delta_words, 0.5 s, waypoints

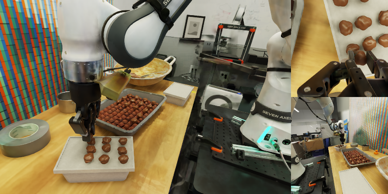R -132 311 376, 1 100 -2, -12 -1 -99, 23. Camera 414, 4 43 90, 100 -9 0

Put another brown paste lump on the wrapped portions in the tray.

R right 90 down 10 away 137 tipaway 1 cw 15 close 1
